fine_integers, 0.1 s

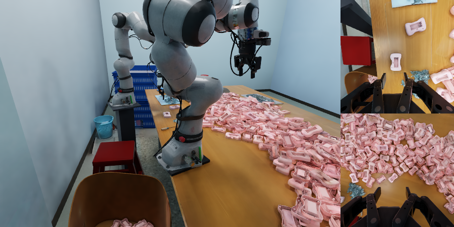R 340 -469 359, 18 0 -98, -2 -100 0, 70. L 160 35 140, -1 1 -100, 94 -34 -1, 50. Camera -464 -1113 527, 46 81 -36, 87 -49 0
33955,-46875,35917,31280,-280,2811,6973,15980,3540,13995,-25587,-18038,-9,5034

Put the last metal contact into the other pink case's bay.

33945,-46855,35925,31269,-285,2807,7016,16053,3602,14209,-25627,-17996,37,4977
